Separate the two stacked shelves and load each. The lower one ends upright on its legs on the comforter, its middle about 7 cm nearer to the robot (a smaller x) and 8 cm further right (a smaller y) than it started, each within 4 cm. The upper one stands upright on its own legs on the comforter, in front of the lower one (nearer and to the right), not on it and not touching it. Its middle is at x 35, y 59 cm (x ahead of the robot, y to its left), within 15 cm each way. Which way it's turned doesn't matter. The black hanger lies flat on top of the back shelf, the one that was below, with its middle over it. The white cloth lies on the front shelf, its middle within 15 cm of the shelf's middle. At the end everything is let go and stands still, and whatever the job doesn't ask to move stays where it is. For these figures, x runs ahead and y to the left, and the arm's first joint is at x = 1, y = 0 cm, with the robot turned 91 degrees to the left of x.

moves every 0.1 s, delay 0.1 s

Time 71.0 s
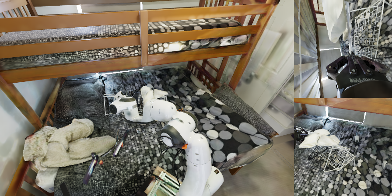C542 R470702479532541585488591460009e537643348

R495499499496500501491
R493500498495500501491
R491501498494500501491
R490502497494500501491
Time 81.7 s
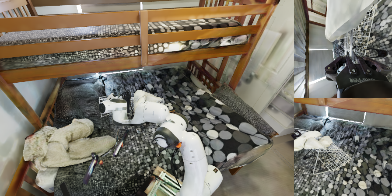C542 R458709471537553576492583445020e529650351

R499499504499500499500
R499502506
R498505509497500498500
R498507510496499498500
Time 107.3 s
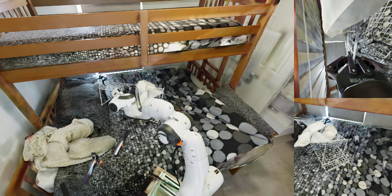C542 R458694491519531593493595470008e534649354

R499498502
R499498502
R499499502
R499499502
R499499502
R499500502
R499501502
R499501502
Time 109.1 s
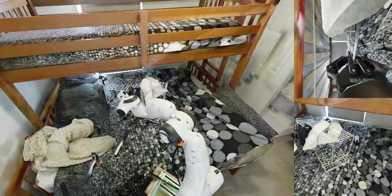C542 R469694496517513598499599487008e537647353

R546501479510494499492
R542501478510494499492
R545505472509494500492
R547506466509494501492
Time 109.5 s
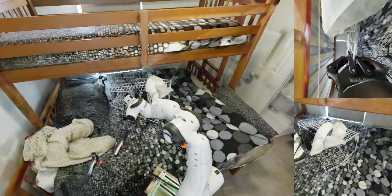C542 R479695495511502599503600498008e541642349

R543505464508494501492
R539507456506495503492
R534508450504495503492
R528507449504495504492
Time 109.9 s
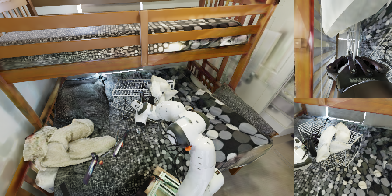C542 R489699489503495600503600505008e546638344

R523508446502495504492
R520509444501495504492
R518507447500496504492
R515508445500497504492
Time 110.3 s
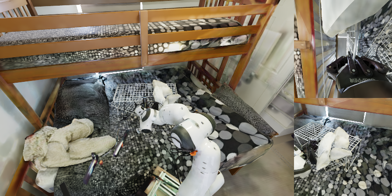C542 R493705477497496600500600504008e549634338

R512509444500497503492
R510507447501497503492
R510509446501497503492
R511510446501498503492
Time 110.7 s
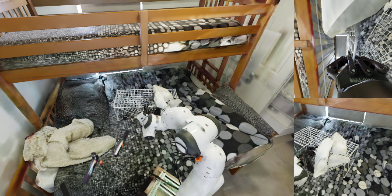C542 R494710465492499600498600501008e552631332

R511509449501498502492
R512510448502498502492
R513510448503499502492
R514509451503499502492
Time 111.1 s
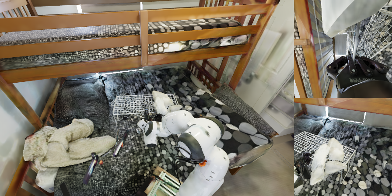C542 R494717454489501599498600498008e553629327

R514510451503499501492
R515512450503499501492
R515509454504500501492
R516511453504500501492
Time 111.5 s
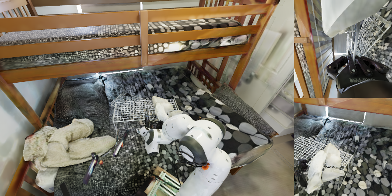C542 R494724442486502599498600498008e553629324

R517513453504500501492
R518512456504501501492
R519514456504502501492
R520517457504502501492
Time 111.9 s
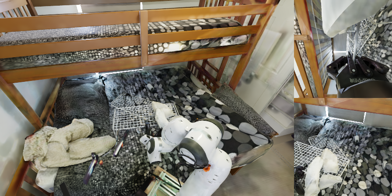C542 R495731431482501598499600499008e552628323

R520517461504503501492
R520522462504503500492
R520525462504503500492
R520523466504504500492
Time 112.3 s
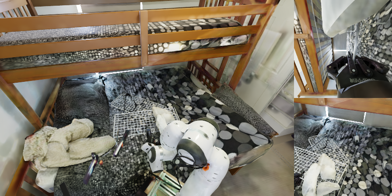C542 R496739421480500598499600500008e549630325

R520525469504504500492
R519523474505504500492
R519520477505504500492
R518511484504504500492
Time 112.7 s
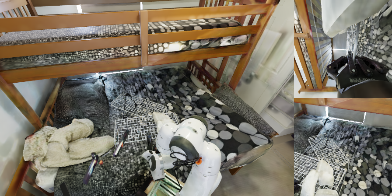C542 R497748413479499598500600501008e542633331

R518509487503504500492
R517505489504505500492
R516502491504505500492e492509513
R515502491504505500492e493509513
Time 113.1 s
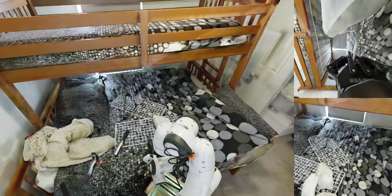C542 R498754410479499598500600501008e537637337

R516501492504505500492
R518500495503505500492
R519500497503506500492
R519501497503505500492
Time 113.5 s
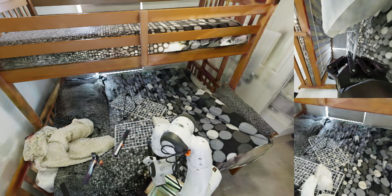C542 R497757408478498598500600502008e534640340

R518501496503505500492
R518500496502505499492
R517500497502505499492
R517499497501505499492
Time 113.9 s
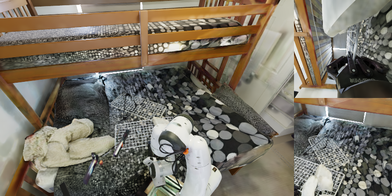C542 R498757408478496598500600504008e532642342

R517499497501505499492
R517499497501505499492
R517499497501505499492
R517499498501505499492
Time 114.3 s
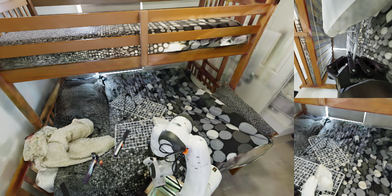C542 R498758408479496598500600504008e532642342

R515499498500504499492
R511498498
R508498498
R506498499
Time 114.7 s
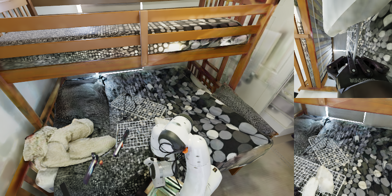C542 R501758408482495598500600505008e532642343

R504499499
R503499499
R502499499
hold
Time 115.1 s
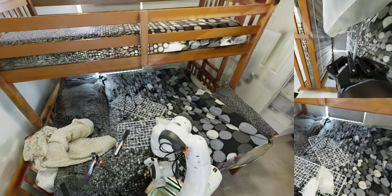C542 R502758407483495598501600505008e532642343

hold
R498499500
R497499501
R497499501
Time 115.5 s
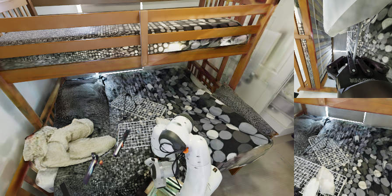C542 R503758407483495598501600505008e533642343

R496499501
R497499500
R497499500
R497499500
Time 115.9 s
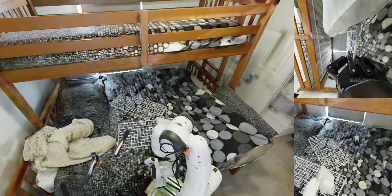C542 R503757407483496599501600504008e533642343

R497499500
R497499500501499500540
R497499500501499500540
R497500500501499500540
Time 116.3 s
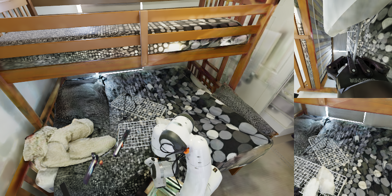C542 R503757408483495598500600505014e533641342

R498505498500499500531
R499508497499499499522
R499509497499500499513
R500509498
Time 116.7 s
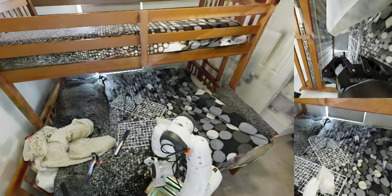C542 R502755408483494598500600506048e533641342

R500508499
R501506500
R500503501
R499501502
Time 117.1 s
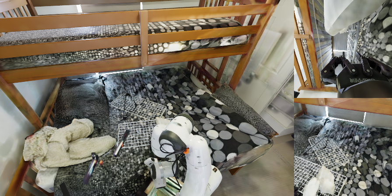C542 R502757407483495598501600505050e533642342

R499500502
R499499502
hold
hold
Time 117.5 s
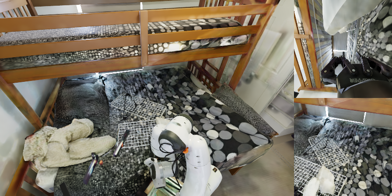C542 R502757407483495598501600505050e532642343

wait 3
R502500485499503500500
R501500470498507500500
R498500469498506500500
R495501462495509502500
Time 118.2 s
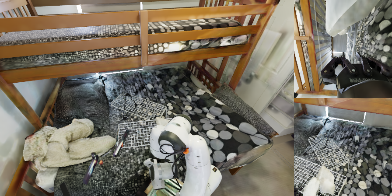C542 R503758404488496599501600504050e531642342

R498502460492514503500
R500504462488517506500
R498505465485518508500
R499503473483518511500
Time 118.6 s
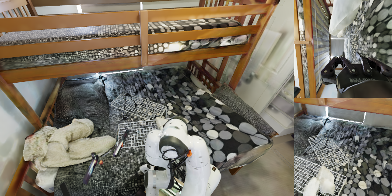C542 R504760392503504600499600496050e529641336

R501501479483519512500
R503499484484518513500
R504498487484518513500
R506497489485517514500
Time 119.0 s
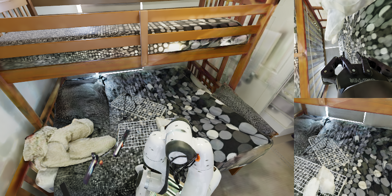C542 R504763383521522595486597481050e533636329

R506496490485517514500
R507493492486516515500
R507491494487516516500
R508487497488516517509
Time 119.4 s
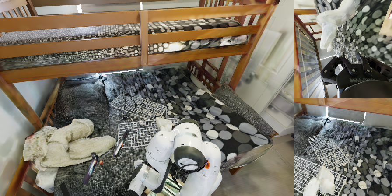C542 R506764379535541585467590471050e540631322

R509485499489515518509
R511481503490514518512
R514479507490514519506
R517473511491513519510
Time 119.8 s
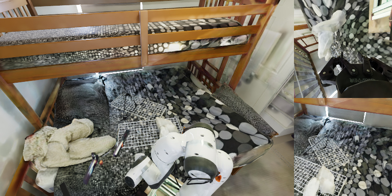C542 R507763377540558571446577467063e549628312

R519469515492513520506
R521461521492511521510
R523455526493510522506
R525448532493508523510
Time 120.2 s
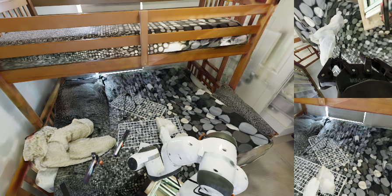C542 R510756381537573557426561470075e560626299

R527444535494507524506
R528443536495505525509
R529445535496504526505
R529453531497502526505
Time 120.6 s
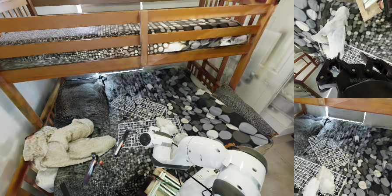C542 R517740394522585547411538474086e574628288

R528460527497501526500
R525473518496501524500
R520483511496500520500
R515490505497499516500
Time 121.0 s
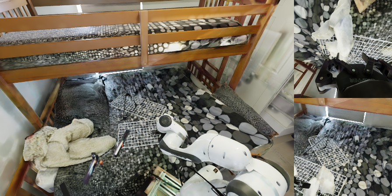C542 R525728404501590543403512477088e586632283

R510495502498499513500
R508498499498499511500
R508500498498499510500
R509501498497499510500
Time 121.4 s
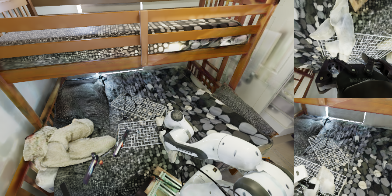C542 R529726406490591540402498479088e592634282

R509501498497499510500
R509500498497499510500
R506500498498499508500
R504499497500499505500
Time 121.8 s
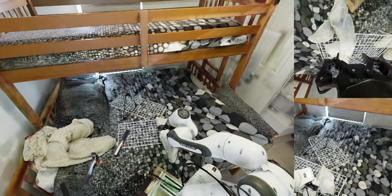C542 R532727407481592536403488480088e596635283

R501499497501498503500
R500499496
R500499497
R500499497
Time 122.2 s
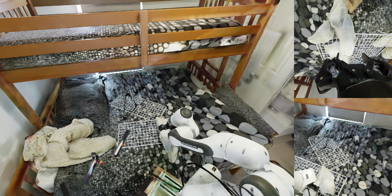C542 R532727407479591535403485480088e598636282

R501499497
R501499498
hold
hold
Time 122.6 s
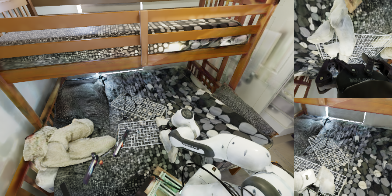C542 R532726406478591536404484479088e599637281

hold
hold
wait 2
R499515506500503499500
R498528511500505499500
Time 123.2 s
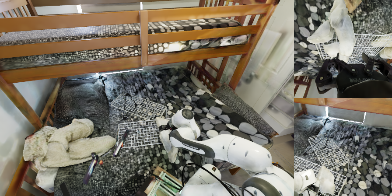C542 R532726406477590536404484478088e599637282

R498534513499506499500
R499537515498506498500
R499533515499505498500
R498529515499504498500
